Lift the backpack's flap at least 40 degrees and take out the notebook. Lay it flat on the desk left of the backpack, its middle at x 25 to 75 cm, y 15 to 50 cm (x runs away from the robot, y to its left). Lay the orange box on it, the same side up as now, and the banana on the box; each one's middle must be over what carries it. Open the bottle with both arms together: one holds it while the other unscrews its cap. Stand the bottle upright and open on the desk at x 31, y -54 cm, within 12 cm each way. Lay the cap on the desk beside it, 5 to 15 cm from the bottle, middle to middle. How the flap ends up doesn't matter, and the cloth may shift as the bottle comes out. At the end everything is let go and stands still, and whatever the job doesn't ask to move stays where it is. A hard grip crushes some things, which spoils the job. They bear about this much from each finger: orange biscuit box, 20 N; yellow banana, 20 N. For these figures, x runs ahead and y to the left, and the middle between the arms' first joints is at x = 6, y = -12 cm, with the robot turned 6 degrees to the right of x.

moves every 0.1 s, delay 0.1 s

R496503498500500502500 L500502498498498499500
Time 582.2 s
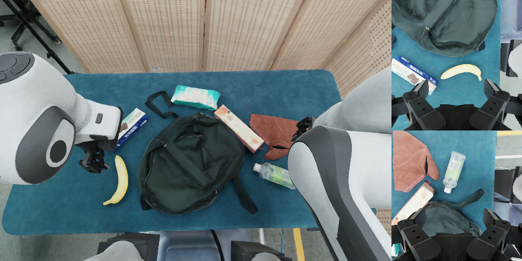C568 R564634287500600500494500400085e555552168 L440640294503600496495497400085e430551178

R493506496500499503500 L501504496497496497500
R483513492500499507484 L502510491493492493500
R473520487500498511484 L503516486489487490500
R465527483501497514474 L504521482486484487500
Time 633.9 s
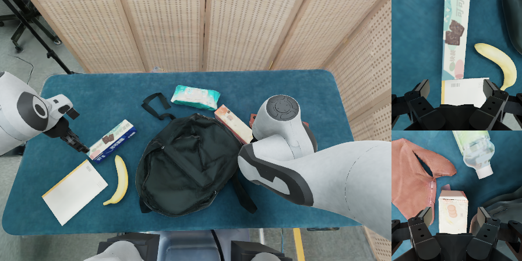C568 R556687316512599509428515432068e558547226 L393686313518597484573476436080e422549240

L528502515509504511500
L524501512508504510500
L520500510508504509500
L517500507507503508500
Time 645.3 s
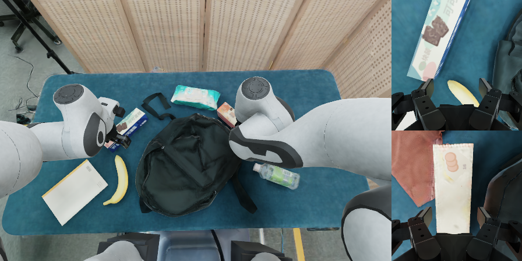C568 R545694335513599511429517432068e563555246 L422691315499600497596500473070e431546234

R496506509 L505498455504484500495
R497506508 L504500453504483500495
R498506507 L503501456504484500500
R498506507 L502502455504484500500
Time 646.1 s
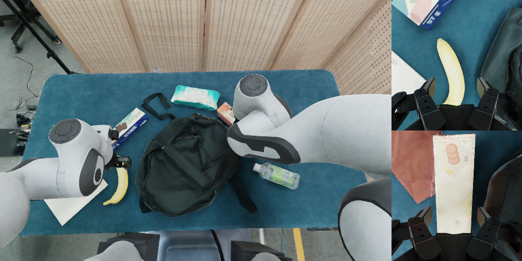C568 R544695337512599511429516432068e563557248 L425694292500600496600500506065e431544219

L500505480504493500500
L500506484504494501500
R502498499 L500507486503495501500
R502498499 L500507489501496501500
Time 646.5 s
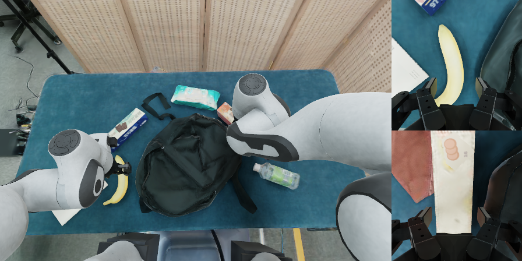C568 R544696338512599510428516432068e563558250 L425695286500600497599501513060e431544215

R502498499 L499505492
R502498499 L499504494e495500499
R502498499 L499503496e495500499
R502498499 L500503497
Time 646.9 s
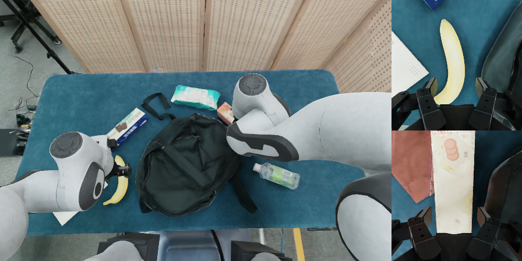C568 R544696338512599510428516433068e563558250 L425696285499600496599502516060e431544215

R502498499 L502503497
R501498499 L503503497
R501498499 L502502497
R501499499 L501502497
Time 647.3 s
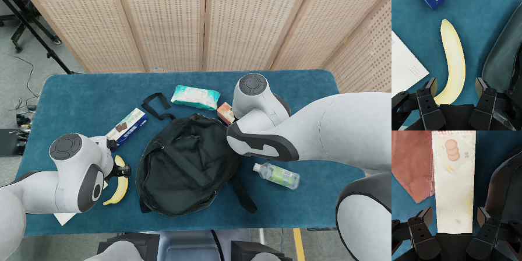C568 R544696338512599510428516433068e563557249 L425696285499600497599501516060e430544215

R501499498
R501500498
R501500498
R500501498
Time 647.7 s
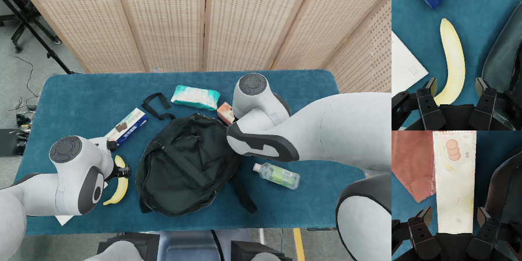C568 R544695338512599511428516433068e563557249 L425697284499600498599501516060e430544215

hold
hold
hold
hold
